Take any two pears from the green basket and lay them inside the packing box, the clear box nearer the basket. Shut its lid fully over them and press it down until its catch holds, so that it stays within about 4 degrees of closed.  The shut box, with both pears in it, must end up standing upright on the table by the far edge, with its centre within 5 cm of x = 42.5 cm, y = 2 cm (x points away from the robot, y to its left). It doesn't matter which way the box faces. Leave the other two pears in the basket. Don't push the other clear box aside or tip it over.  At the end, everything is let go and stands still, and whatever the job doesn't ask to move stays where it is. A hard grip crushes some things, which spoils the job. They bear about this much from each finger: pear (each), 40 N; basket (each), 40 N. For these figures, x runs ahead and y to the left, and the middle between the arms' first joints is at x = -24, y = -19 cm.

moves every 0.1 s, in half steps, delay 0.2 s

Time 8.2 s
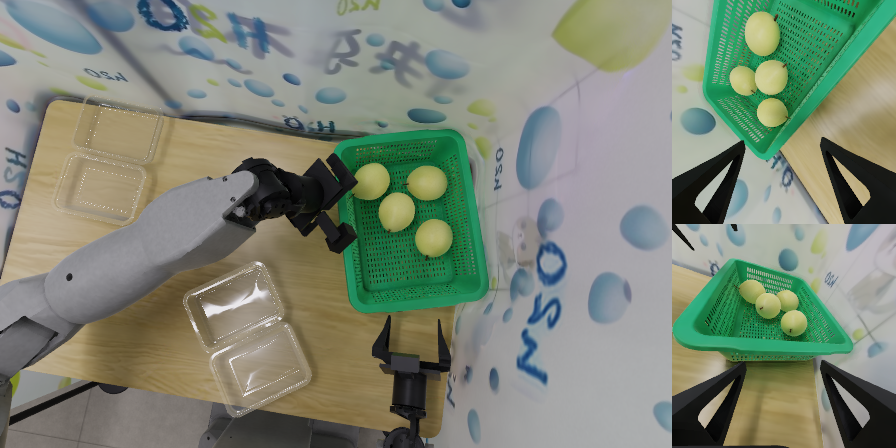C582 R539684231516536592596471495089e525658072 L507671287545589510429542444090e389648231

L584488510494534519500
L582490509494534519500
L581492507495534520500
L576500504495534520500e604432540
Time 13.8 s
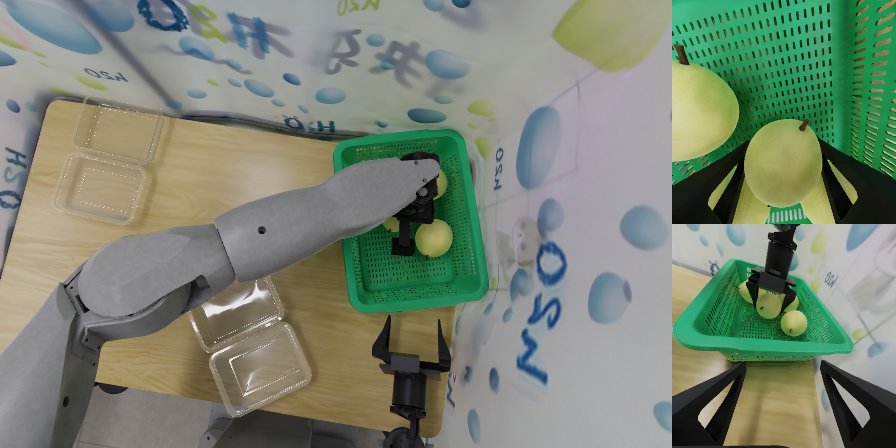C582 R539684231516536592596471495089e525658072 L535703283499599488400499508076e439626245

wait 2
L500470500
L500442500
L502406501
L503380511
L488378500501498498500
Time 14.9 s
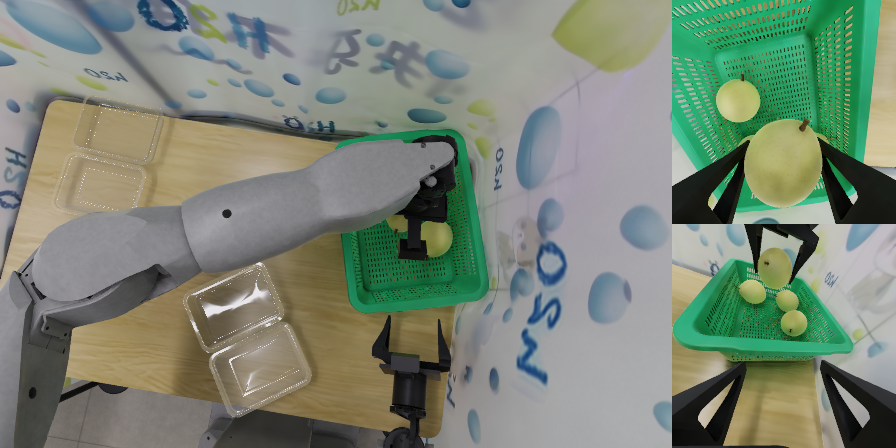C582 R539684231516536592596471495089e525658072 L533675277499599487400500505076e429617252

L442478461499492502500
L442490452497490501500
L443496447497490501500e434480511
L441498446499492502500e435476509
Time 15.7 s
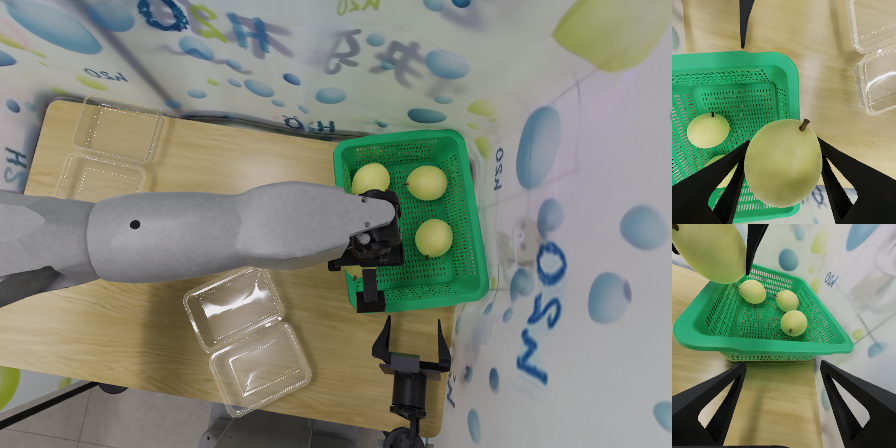C582 R539684231516536592596471495089e525658072 L511672257498599485400497493076e405611257

L443500447499490502500
L441502446499490502500
L440506448498490503500e443498491
L443506447498490503500e444500489
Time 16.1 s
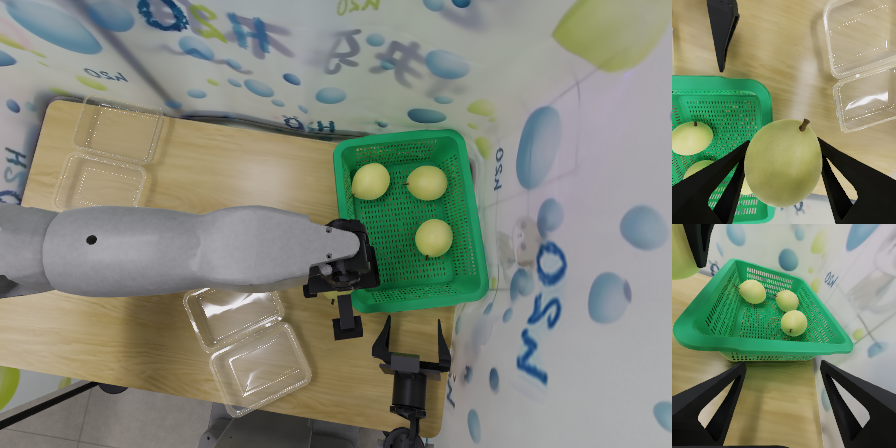C582 R539684231516536592596471495089e525658072 L501672247498599485401495486076e394611255

L444506448499488502500
L446506449499488502500
L443512447499488502500
L443516447496488503500
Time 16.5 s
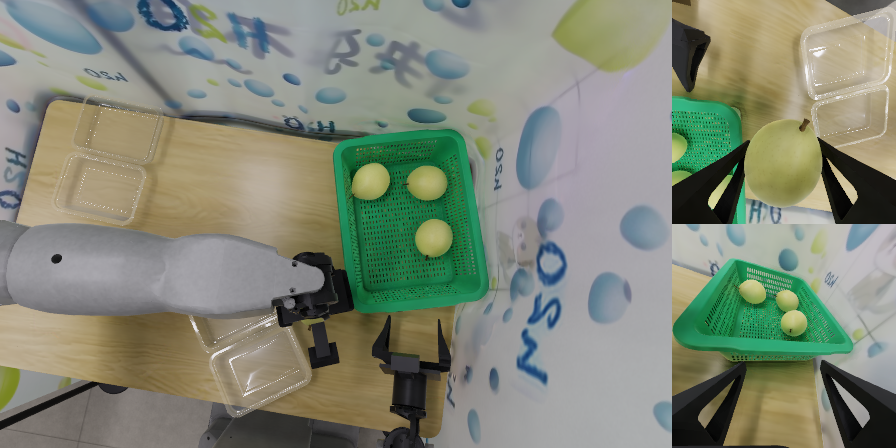C582 R539684231516536592596471495089e525658072 L490674237497599484403494478076e384612253

L444518445496486503500
L445520446498486503500
L445520446499486502500e444532464
L445520446496488503500e445536460
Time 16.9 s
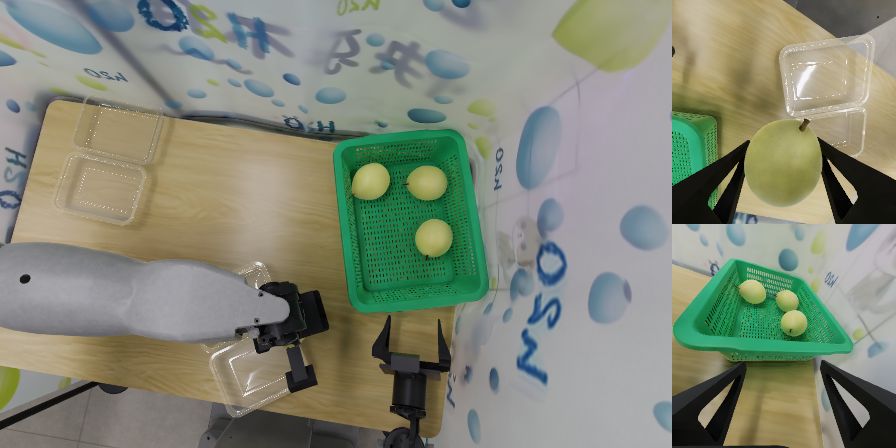C582 R539684231516536592596471495089e525658072 L481677228497598483405492470076e375615249

L443522443496486503500
L441524442495486504500
L449518448496488503500
L457516458497488501500e453528457
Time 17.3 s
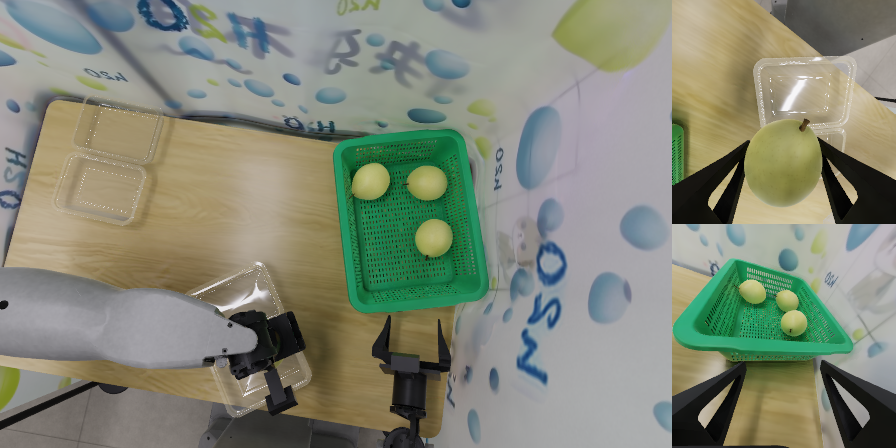C582 R539684231516536592596471495089e525658072 L470682216497598480409489460076e365621242

L465512464499492502500e461530460
L468512466497492501500
L472510468496494503500
L478504478
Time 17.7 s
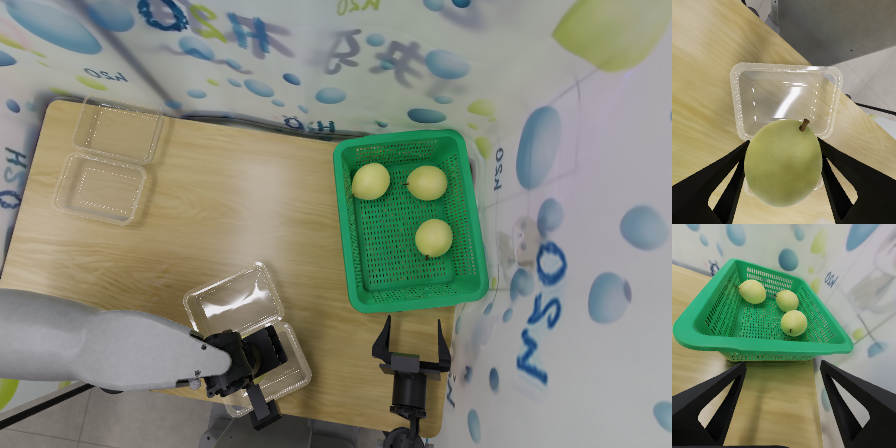C582 R539684231516536592596471495089e525658072 L463685209498598480412489455076e357624236

L485502485500496500500e483516477
L487502486e484520475
L485506482497496501500
L482506479
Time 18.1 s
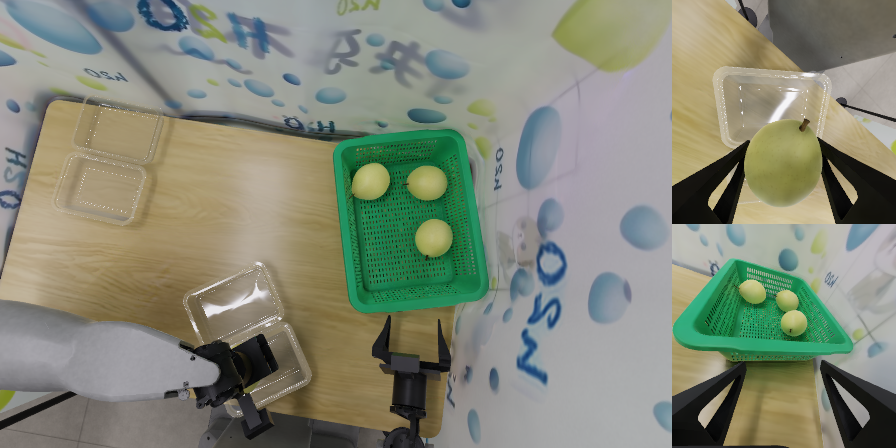C582 R539684231516536592596471495089e525658072 L461686208499598481413490452076e354626232

L486502483499498502500
L490500490
L495498493e493512487
L496498495e495512488
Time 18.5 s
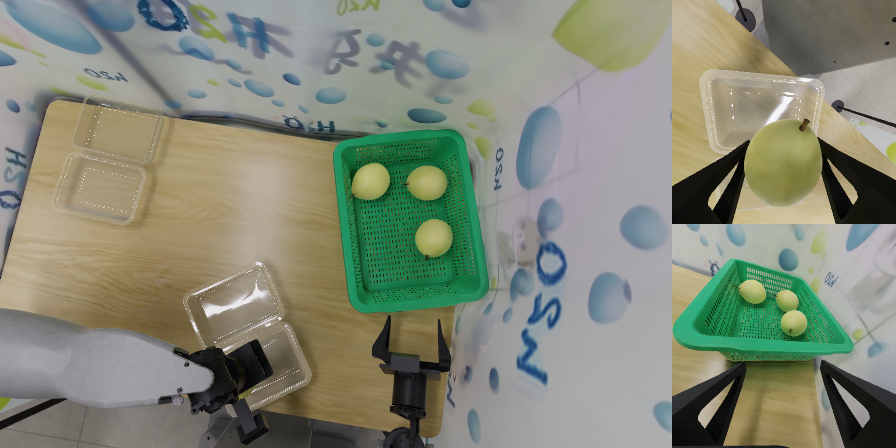C582 R539684231516536592596471495089e525658072 L458687204498598479414488451076e352628229

L498500495
L497500494
L497496496
L497496496
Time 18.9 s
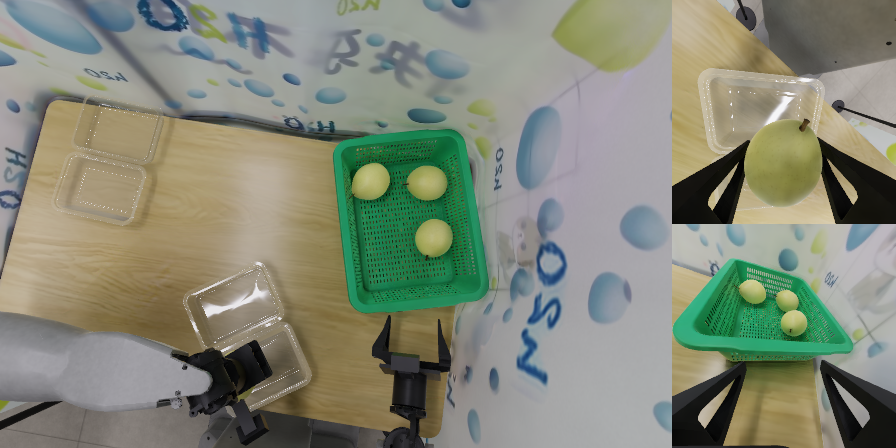C582 R539684231516536592596471495089e525658072 L458688204498598480414488450076e351629228

L499496497
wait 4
L500512479496498500500
L500524459492498498500
L500536452493500496500
L497538457492500498500e492538461
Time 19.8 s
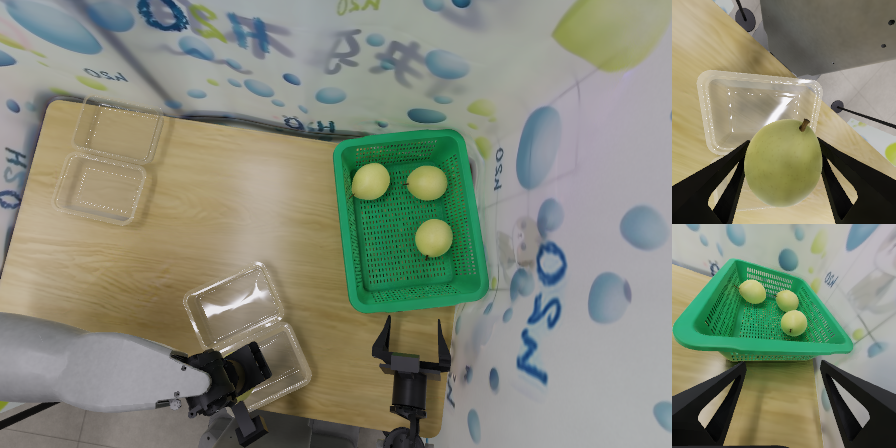C582 R539684231516536592596471495089e525658072 L458688202499598479414488450076e351631226

L496532470e494536462
L498522483
L498522492
L501522503
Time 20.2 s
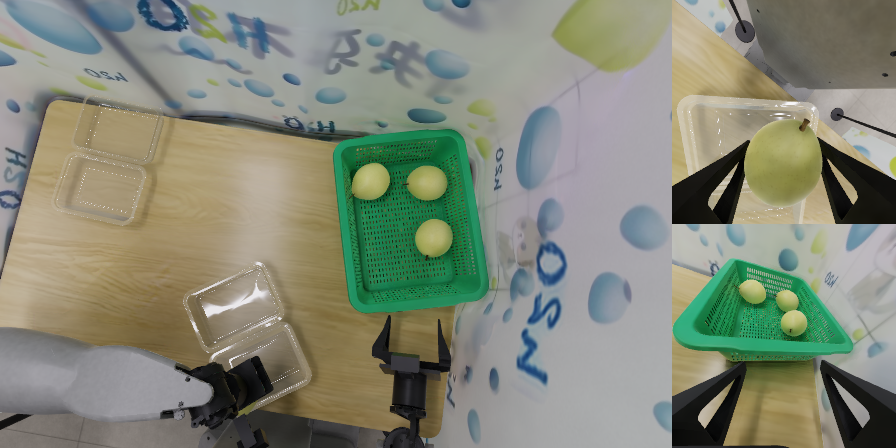C582 R539684231516536592596471495089e525658072 L458694195500597475414487451076e350636221

L501522503
L500520500e497518480
L500520500e498520478
L500520496
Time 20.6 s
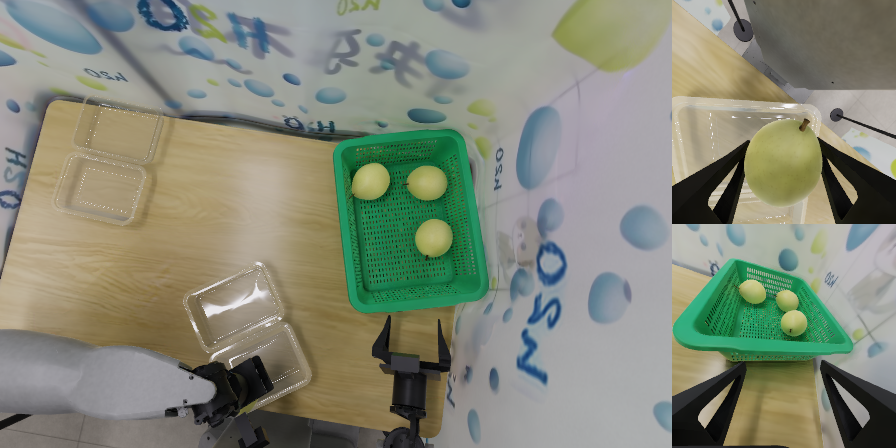C582 R539684231516536592596471495089e525658072 L458697196500597475414487450076e350637219

L498520495
L501514503
L501508503500500500515
L500504500500500500515
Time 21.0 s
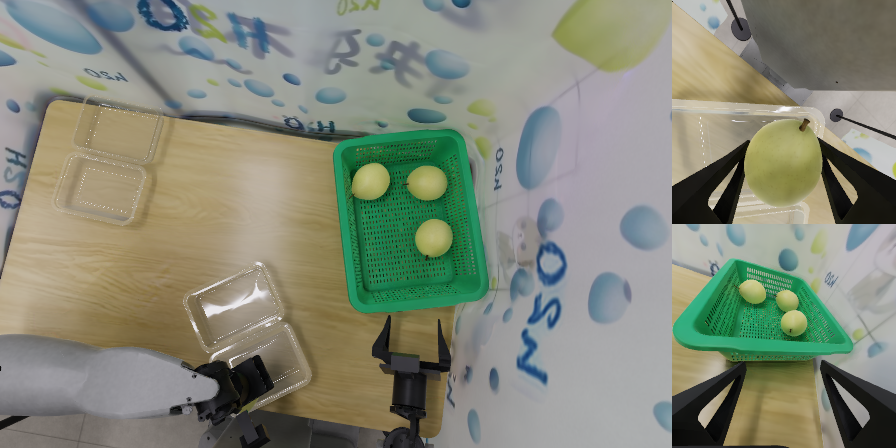C582 R539684231516536592596471495089e525658072 L457700195500597474414486451076e349640217

L500504500500500500511
L502504501
L502504501
hold
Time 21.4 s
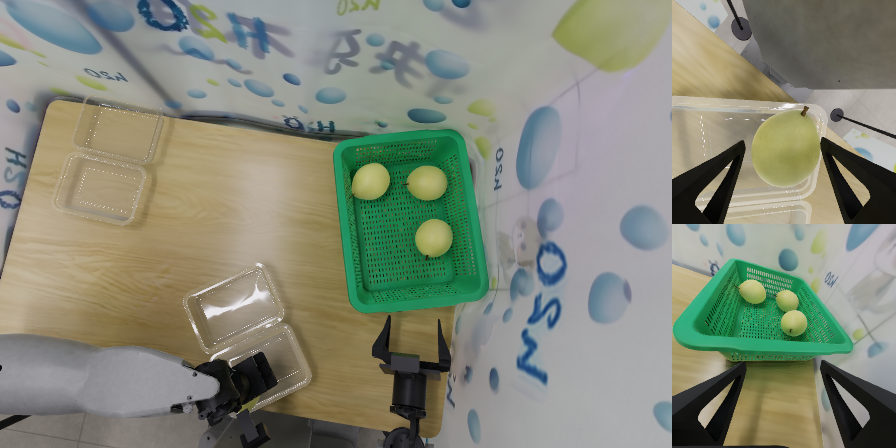C582 R539684231516536592596471495089e525658072 L457700195500597474414487451090e349639217

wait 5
L499474506
L499450513
L508420530501498498500
L517406548504496497500
L529432558505494496500
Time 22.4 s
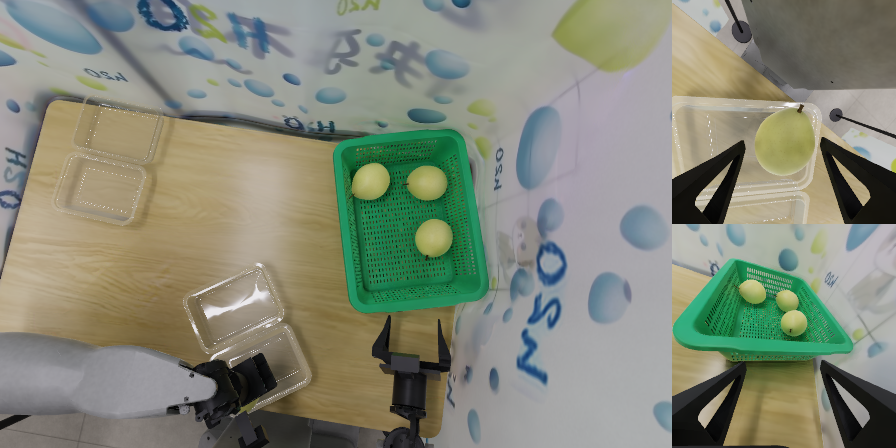C582 R539684231516536592596471495089e525658072 L458693196500596473414487451090e350638220

L543464558505494496500
L549482555503492495500e536480546
L553484553503492495500e540480548
L551478565507492495500
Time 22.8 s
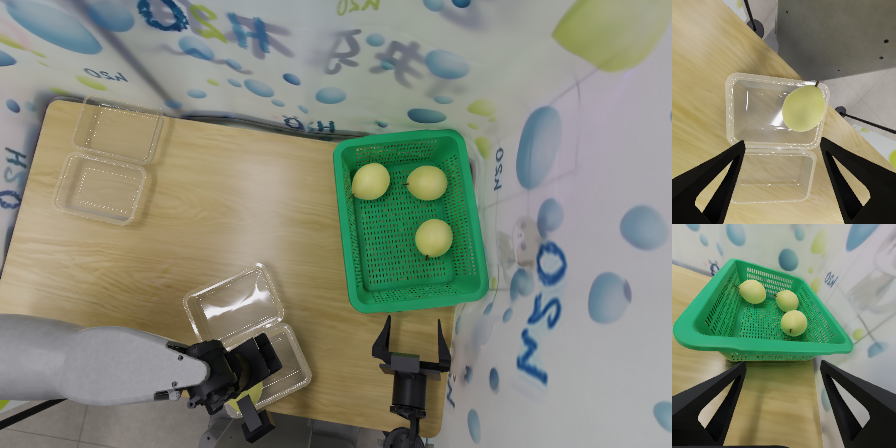C582 R539684231516536592596471495089e525658072 L465683207504597475416490447090e354634226

L553480569507492495500
L552486559502492497500
L551486556502492497500
L553484557503492495500e540484534
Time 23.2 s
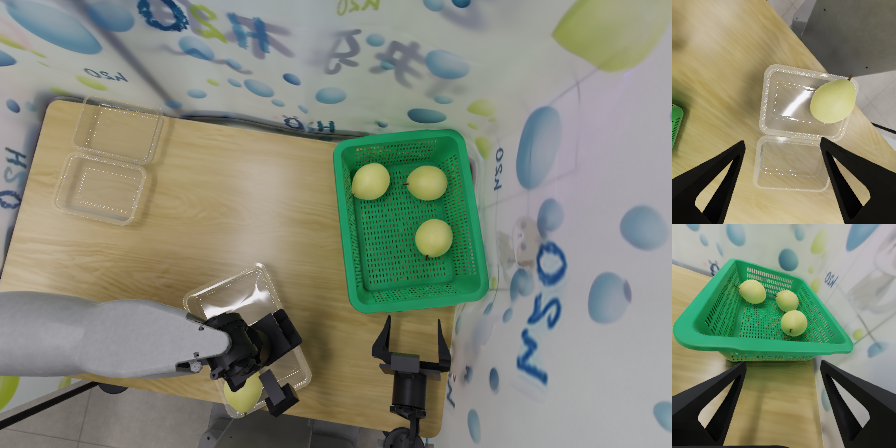C582 R539684231516536592596471495089e525658072 L474680219509597479418495442090e361631233

L533488535502496497500e525478530
L534488542505494496500
L540490548502492497500
L551492556502490497500
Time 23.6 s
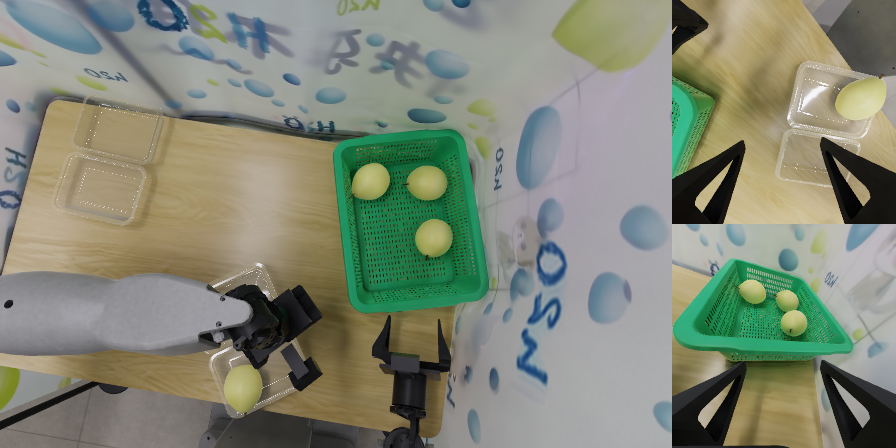C582 R539684231516536592596471495089e525658072 L482677228513597482421499439090e368630238

L556490559504490493500
L555490558504490493500
L553492557504490493500e539496520
L553496557504490493500
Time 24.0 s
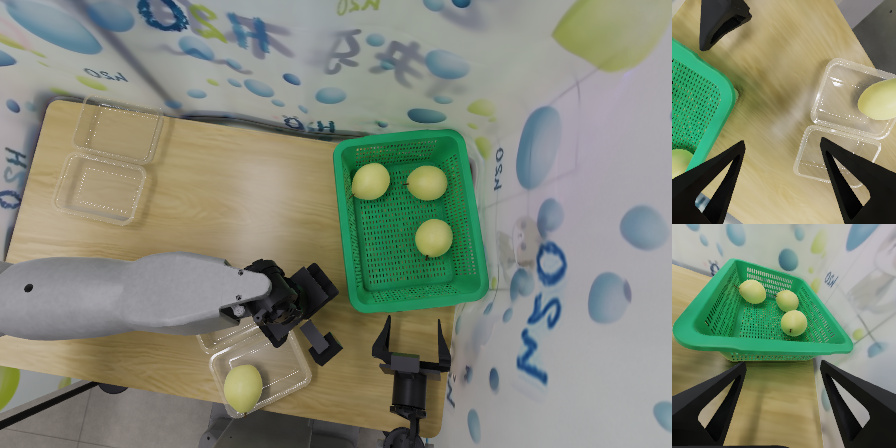C582 R539684231516536592596471495089e525658072 L491676239517597484425503434090e374630241

L555494558504490493500
L553498557504488493500
L534498533502492497500
L532500532502492497500
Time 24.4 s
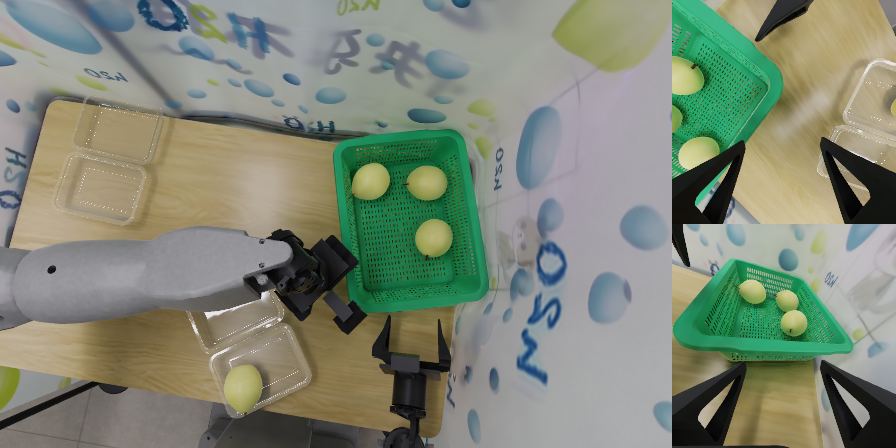C582 R539684231516536592596471495089e525658072 L501676251523597489430509429090e380630243

L541500546503490495500
L554500560504488493500
L536498534503494495500
L533502530502494497500e532518495
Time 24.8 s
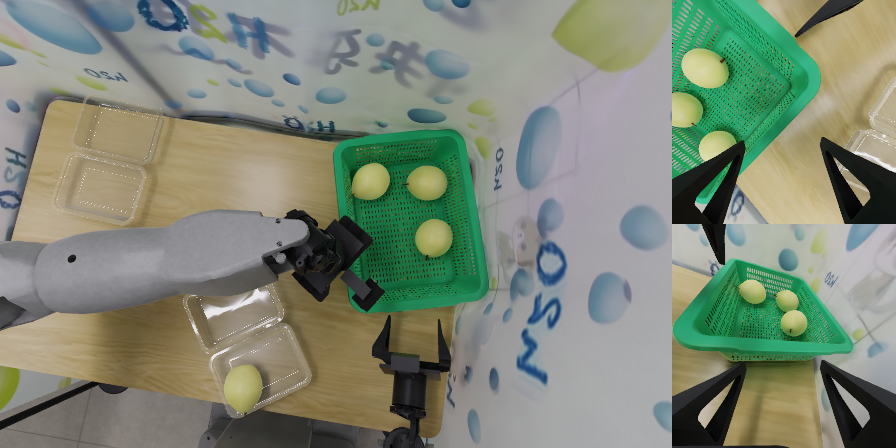C582 R539684231516536592596471495089e525658072 L507675258526596492434512425090e386631244

L543500542503490495500e540520495
L553504557504488493500
L537502528503494495500
L534502529503494495500
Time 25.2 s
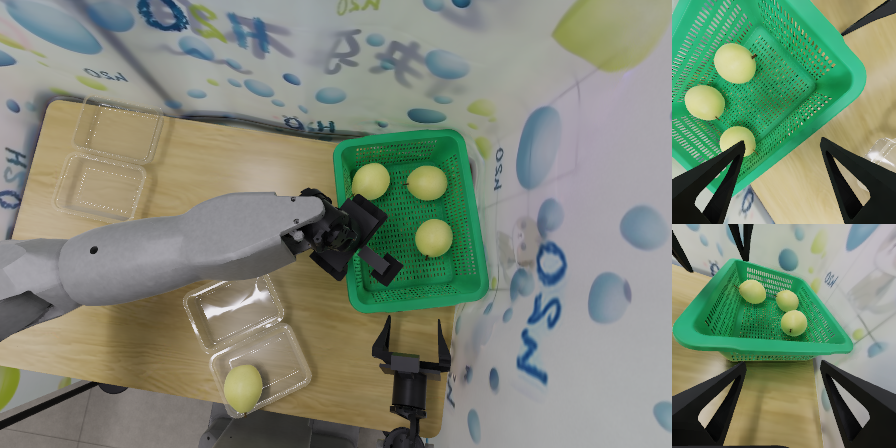C582 R539684231516536592596471495089e525658072 L516675269531595497441517421090e393634244

L542500544504490493500
L550502562504488493500
L536500534502494497500
L536500529502494497500
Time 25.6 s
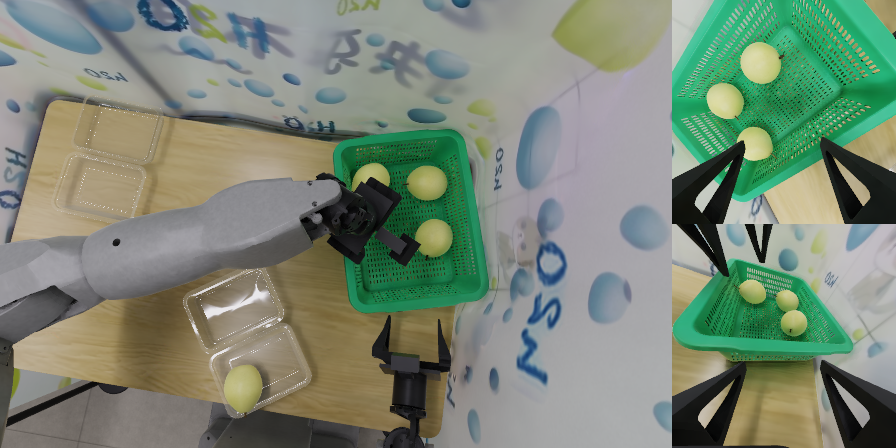C582 R539684231516536592596471495089e525658072 L523676277535594502447521418090e400635244

L543498542504490493500
L551502561504488493500e557512493
L556506552504488493500
L555516538502490492500
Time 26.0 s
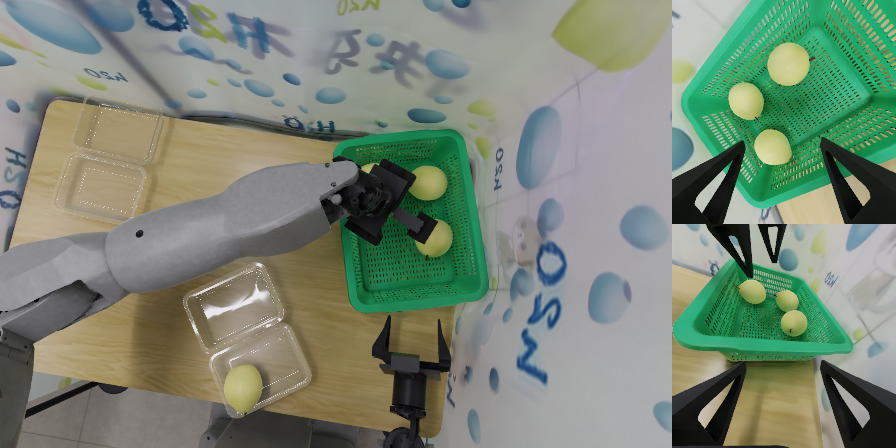C582 R539684231516536592596471495089e525658072 L530675287539592507453526416090e408636244

L544518527501492494500
L533516523502492497500
L521506519502494497500
L517510510502496497500
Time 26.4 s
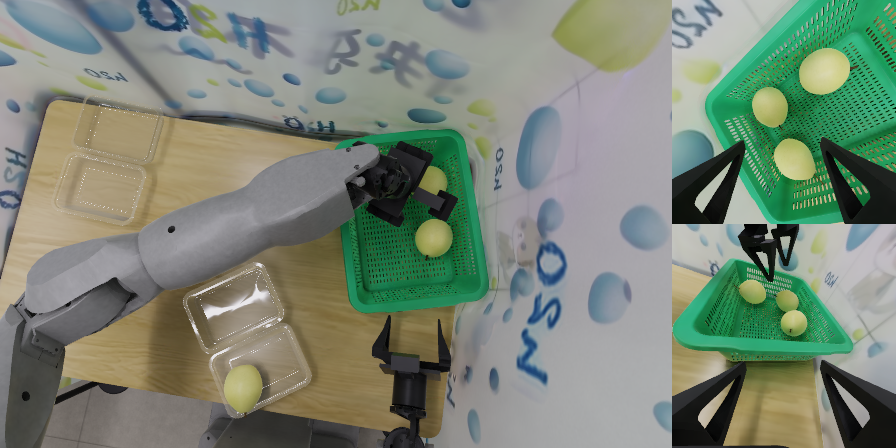C582 R539684231516536592596471495089e525658072 L539678293542590511459529413090e417638243

L512516507502496497500
L511524501501496498500
L510520499499496497500
L509516500
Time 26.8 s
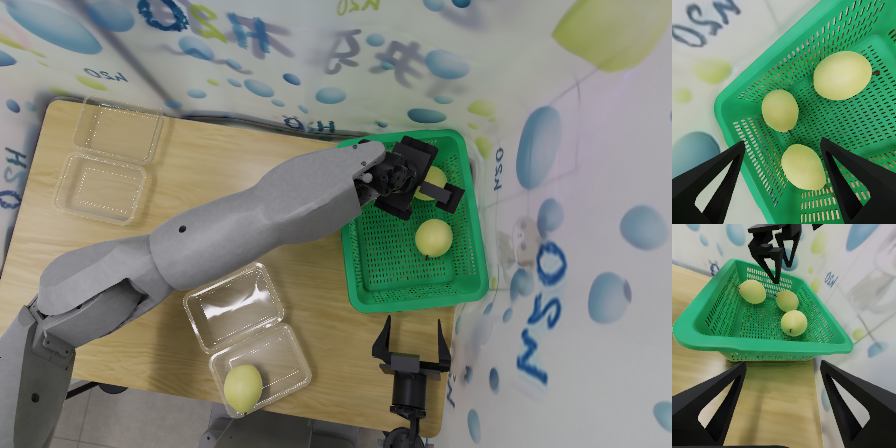C582 R539684231516536592596471495089e525658072 L541680296544589514463532413090e420639241

L508514502501496498500
L510514503
L509512500
L505506498
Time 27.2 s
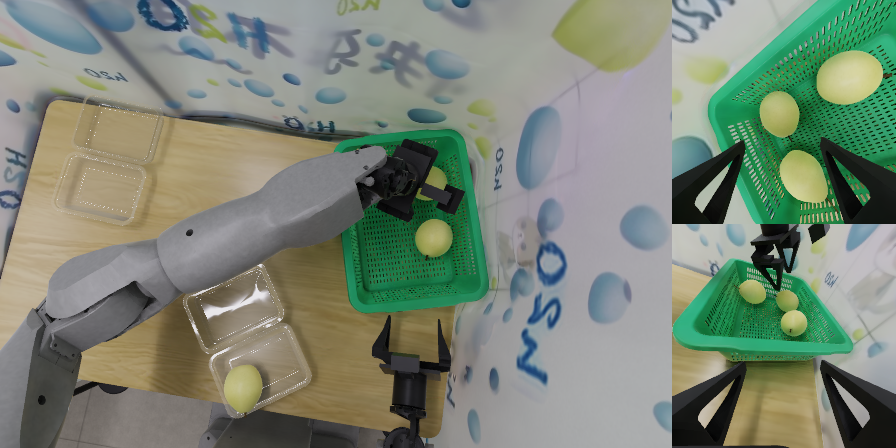C582 R539684231516536592596471495089e525658072 L543683296545588515465533412090e421641240

Le505510491
Le504508493
L502502497
L503502495
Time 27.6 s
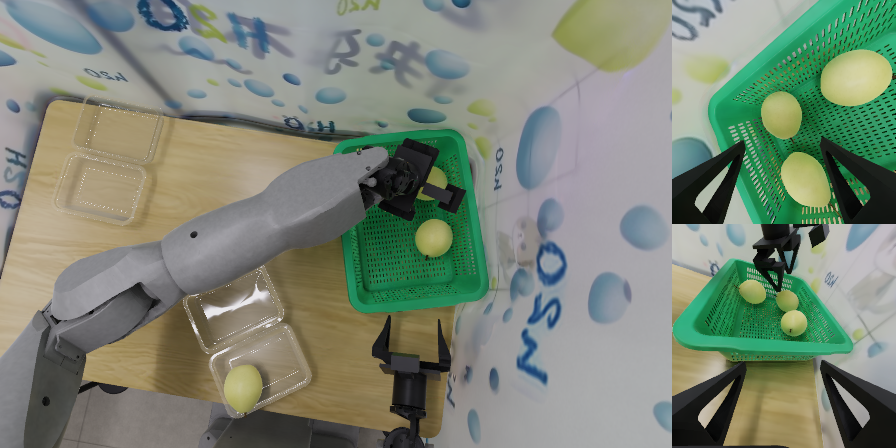C582 R539684231516536592596471495089e525658072 L543683297545588516466534412090e422642239

hold
hold
hold
hold
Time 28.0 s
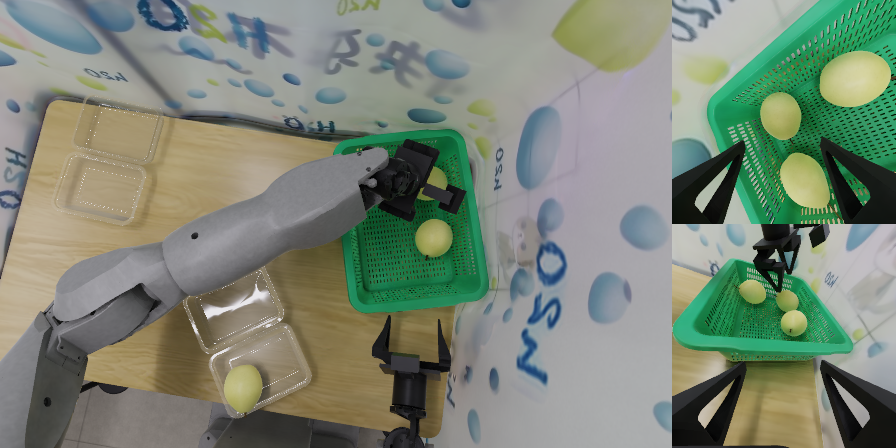C582 R539684231516536592596471495089e525658072 L543683296545588516465533412090e423642238

hold
L509520505
L518536508500498500500
L527550508
L530550503
L521532503
L515528502
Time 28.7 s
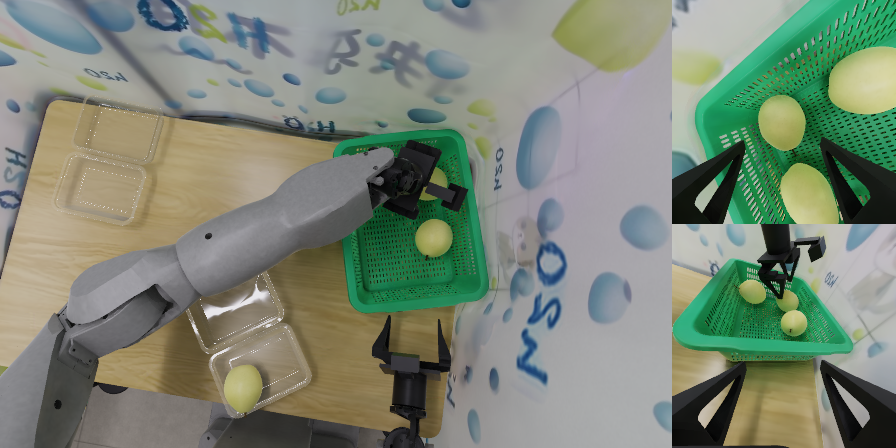C582 R539684231516536592596471495089e525658072 L547691299545588516466533412090e427643237

L513526505
L512526507
L509516500
L508512502
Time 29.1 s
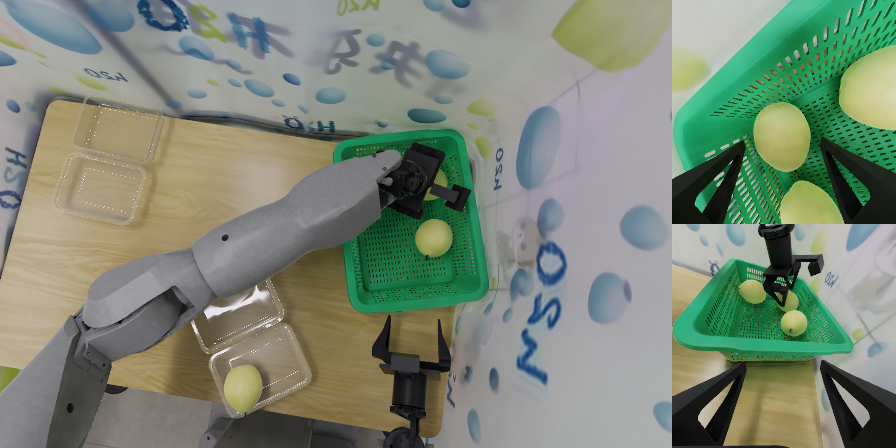C582 R539684231516536592596471495089e525658072 L550696299545588516466533412090e431644235

L507512504
L507516504
L506512501
L507512499
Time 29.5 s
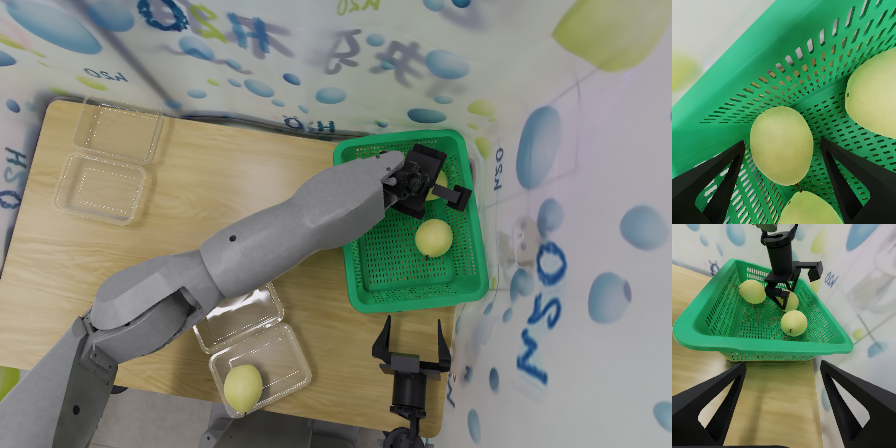C582 R539684231516536592596471495089e525658072 L551699300545588516466533412090e434644235

L506512501
L507514504
L504510500501500498495
L503504499501500498495
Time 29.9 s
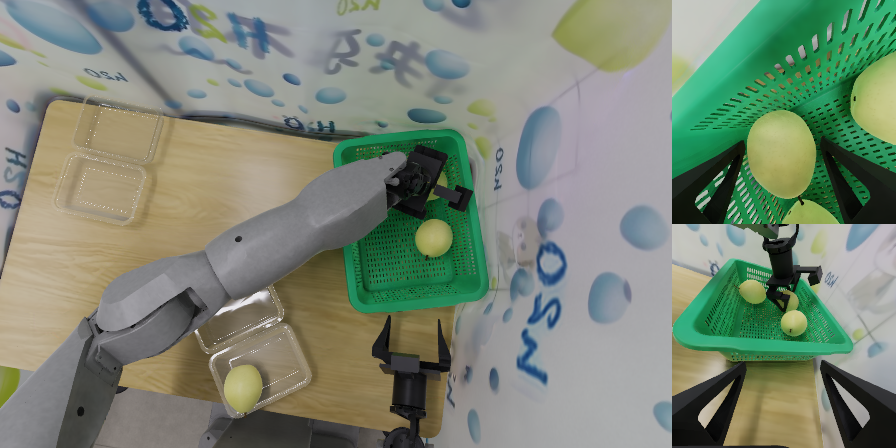C582 R539684231516536592596471495089e525658072 L552701300545588516466533412090e436644234

L500502500500500500493e497494505
L499500502502500501493e496494507
L497500501500500500493
L497498501500500500493
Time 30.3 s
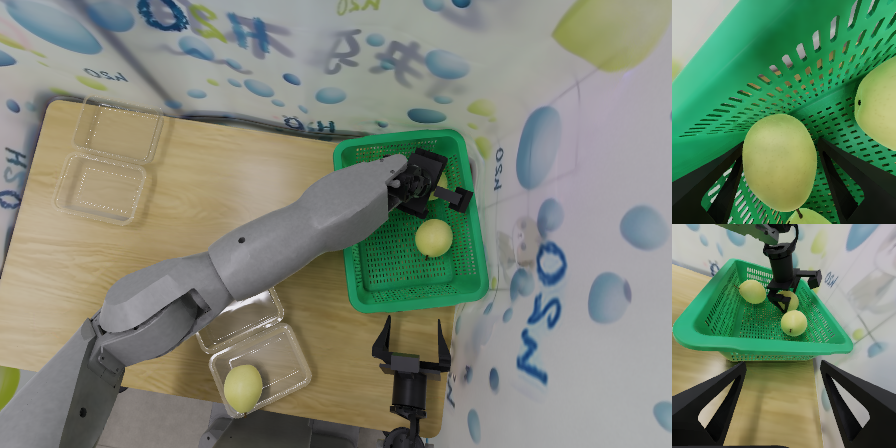C582 R539684231516536592596471495089e525658072 L554702300545588517466534412080e437644234

L497502501500500500493
L498502499499500502493
L499500502500500500495
L500498500500500500495
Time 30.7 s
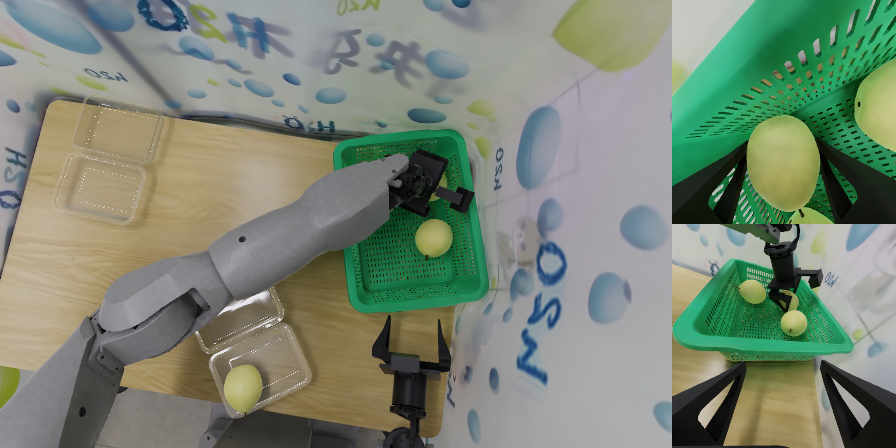C582 R539684231516536592596471495089e525658072 L554701300545588516466534412076e437644234

L500500500500500500506
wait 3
L501470498
L501438498
L501398503
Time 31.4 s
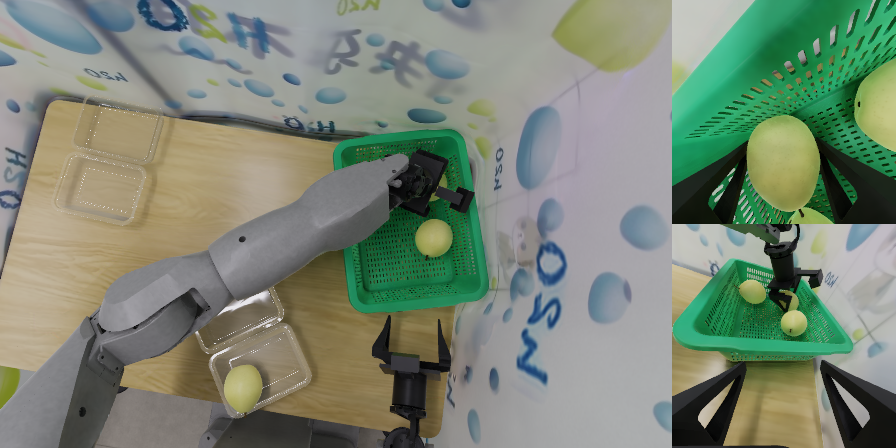C582 R539684231516536592596471495089e525658072 L553701299545588516466533412076e436643235

L506366515505500496500
L490360501505506496500
L473372483505510498500
L454422463503514499500
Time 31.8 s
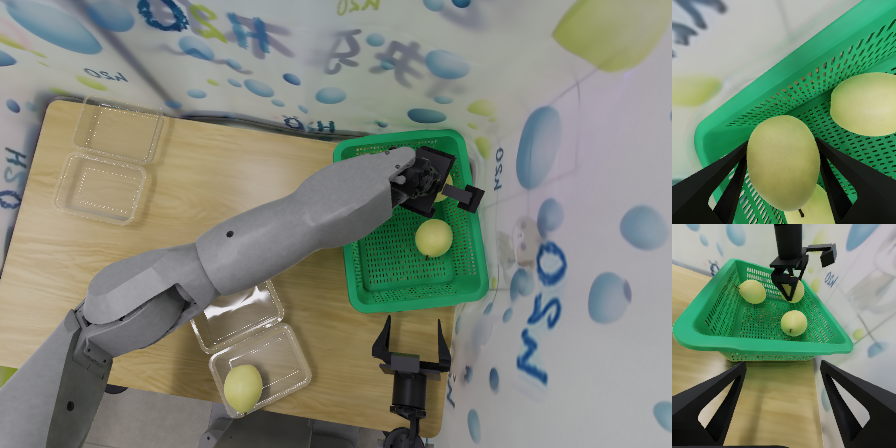C582 R539684231516536592596471495089e525658072 L553682297544589514464532412076e431639239

L447464459503514499500
L442484456502514501500
L459496468502510501500
L464492466501512498500
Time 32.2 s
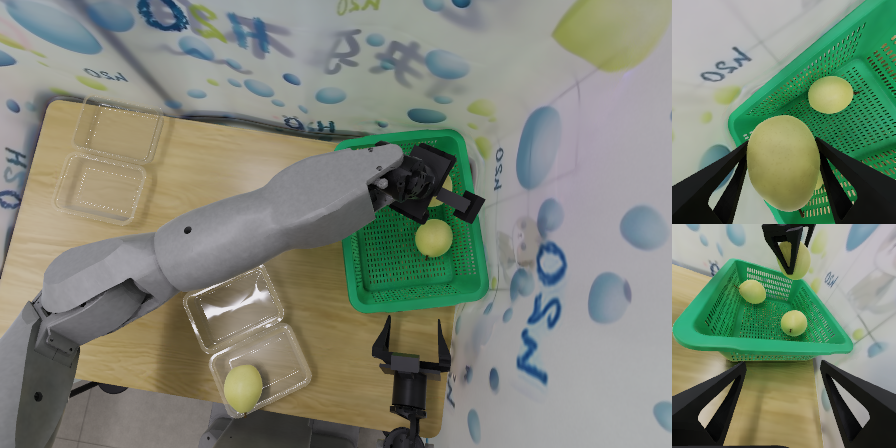C582 R539684231516536592596471495089e525658072 L545671290545589511457532416076e421637243

L460492461501514498500
L454486447501518498500
L464494466503510499500
L461496471503510499500
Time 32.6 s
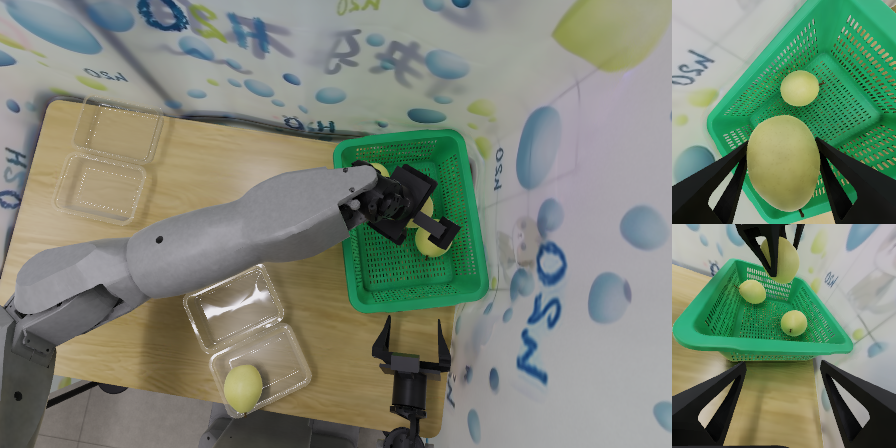C582 R539684231516536592596471495089e525658072 L537672280545589505448530420076e411638243

L456496459502514501500
L451490445500518500500e445510488
L464492466501510498500e461510487
L464492471503510499500
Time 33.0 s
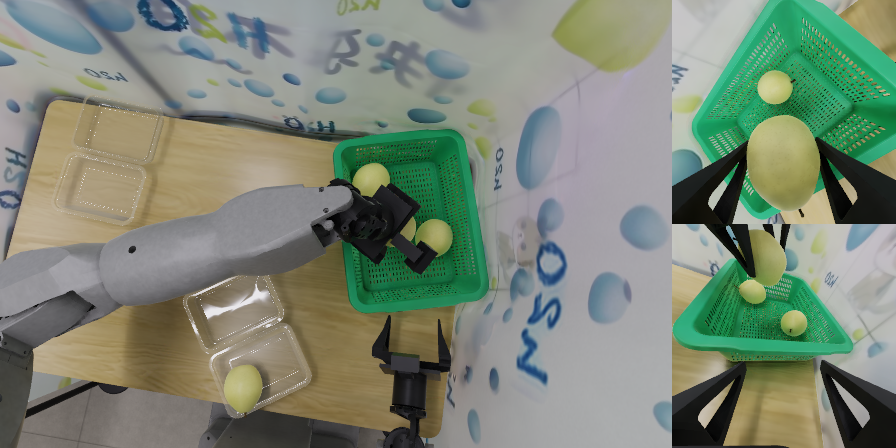C582 R539684231516536592596471495089e525658072 L529672271544590500441529425076e402639242

L458496460503514499500
L451490448501518498500
L463492468501510498500
L460498469502510501500
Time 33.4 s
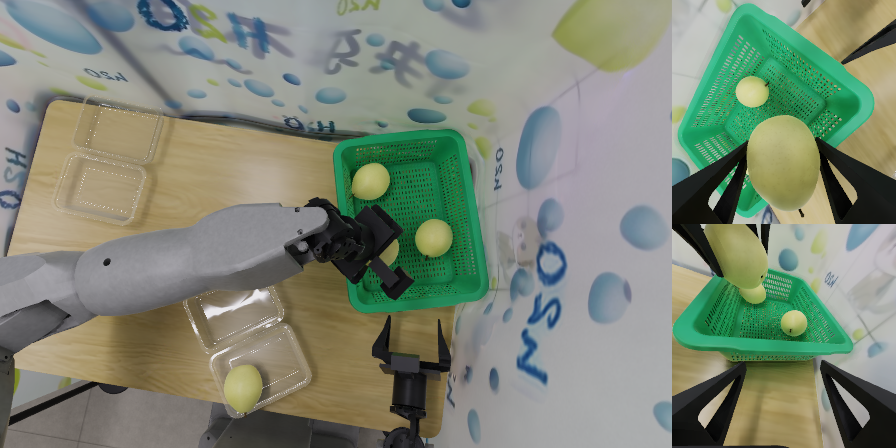C582 R539684231516536592596471495089e525658072 L520672260543590495433528432076e392640239

L459494459503514499500
L452492446501518498500
L465494464500510500500
L460498469502510501500
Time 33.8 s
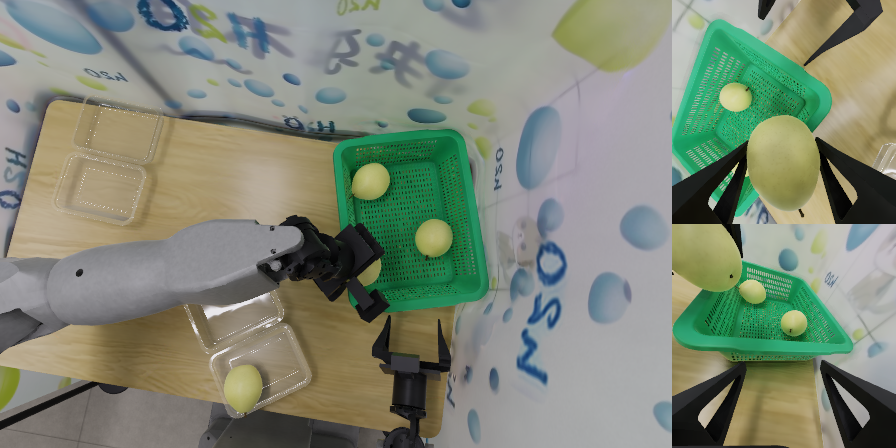C582 R539684231516536592596471495089e525658072 L512671251542590490426528438076e384640238

L457498458503514499500
L452494443501518498500
L464498466500512500500
L463504468500512500500e467504481
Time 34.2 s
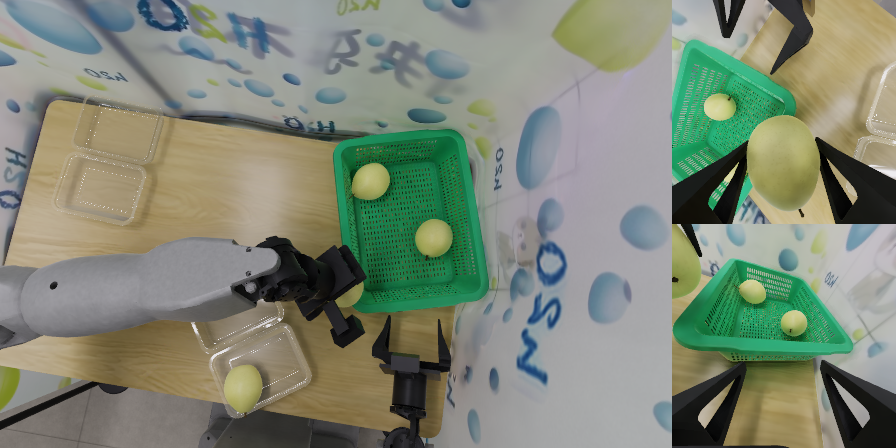C582 R539684231516536592596471495089e525658072 L504672243540591487421527445076e376639235

L459506459500516500500e463506477
L453504444500522500500
L466504463500514500500
L465508469502514501500
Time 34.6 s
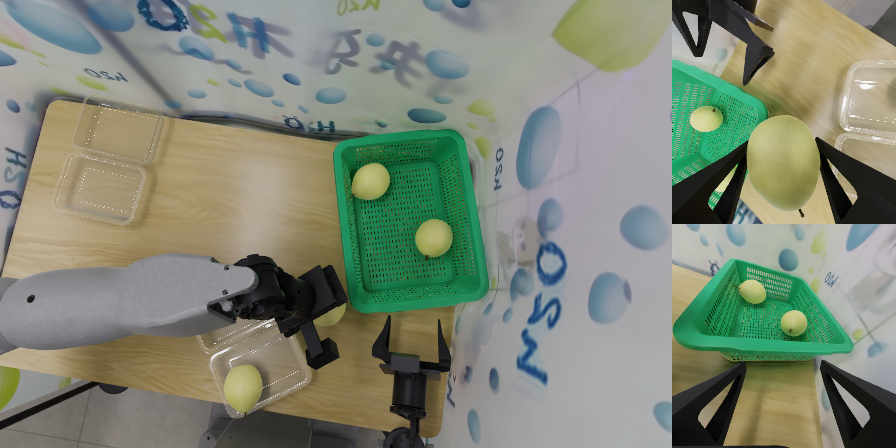C582 R539684231516536592596471495089e525658072 L496674234537591481415525455076e369639232

L462510462501518498500
L454514447501524498500
L464512466500514500500
L464514466500516500500
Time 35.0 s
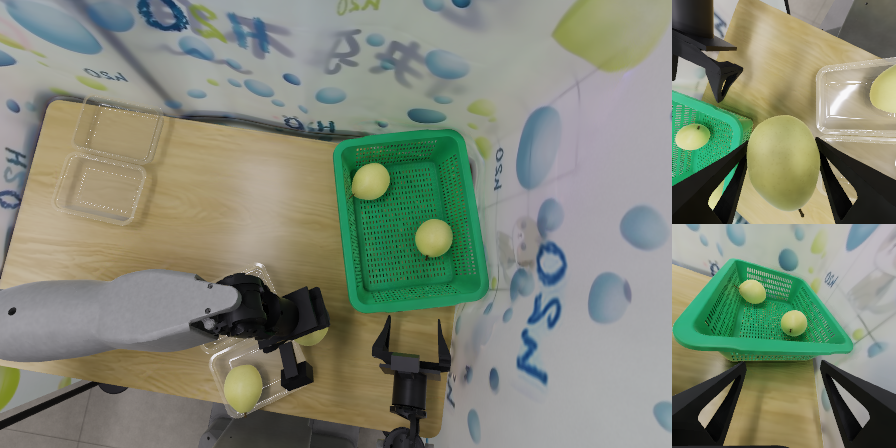C582 R539684231516536592596471495089e525658072 L488676226534591476409525466076e363639229

L463514463502518501500
L463512459502520501500
L467512465500516500500
L481506485501508498500
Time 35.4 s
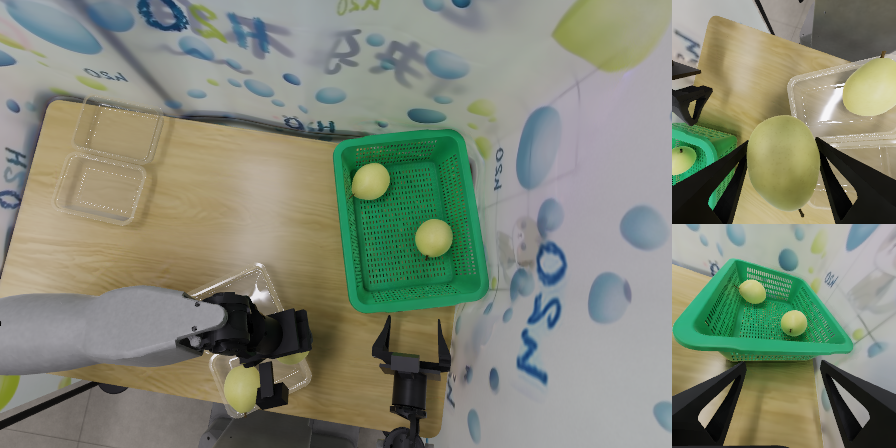C582 R539684231516536592596471495089e525658072 L481680217529591471405522477076e357638225

L486502488501506498500
L487502486501508498500
L488502484501510498500
L489504487501508498500
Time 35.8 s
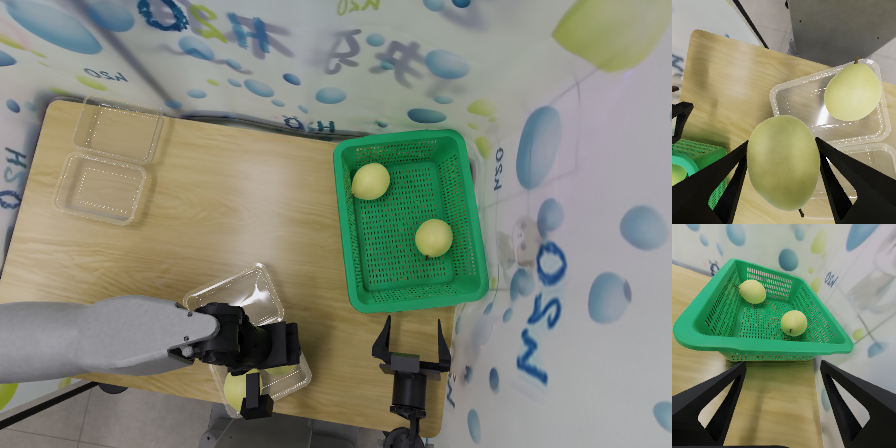C582 R539684231516536592596471495089e525658072 L476682213526591469404521482076e354637223

L491502491501506498500e492506489
L491500491
L492502489501504498500
L492502489501506498500
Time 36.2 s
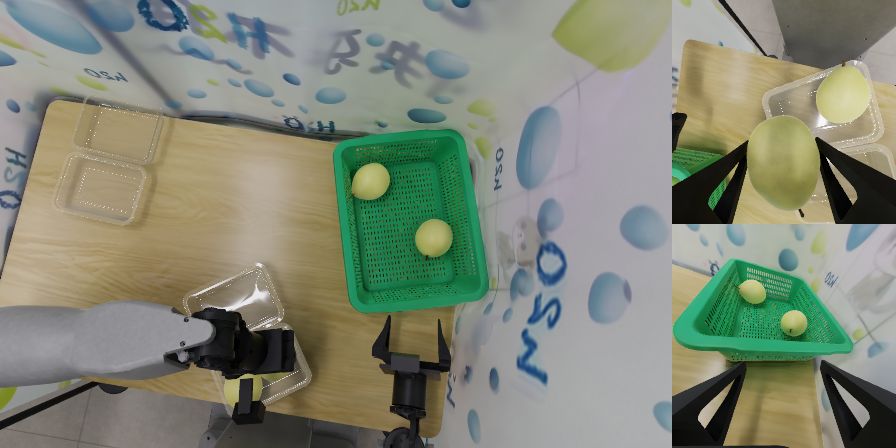C582 R539684231516536592596471495089e525658072 L474683211525591468403521486076e352637222

L495500493
L499496497
hold
L502496501
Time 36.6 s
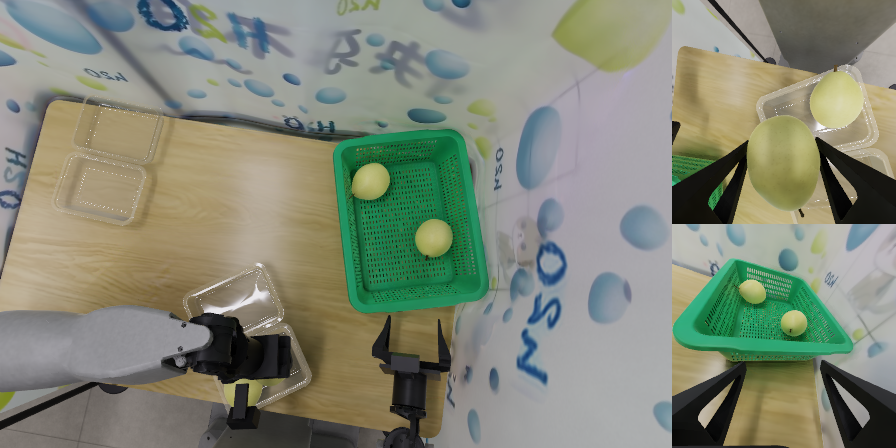C582 R539684231516536592596471495089e525658072 L473684209524591467403521489076e351638221

L502496501
L503496502
L503496502
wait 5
L502524497
L504548493
L503560490
L499558490
